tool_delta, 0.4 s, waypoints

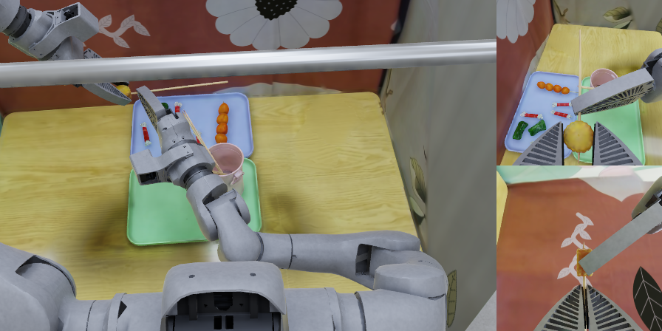R -215 863 802, -50 0 87, 1 -100 0, 2. L -256 852 798, 56 82 12, 20 0 -98, 38. Camera 1149, 0 81 58, 100 0 0

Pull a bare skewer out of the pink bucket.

R504501501500500500498 L500500500500500500488
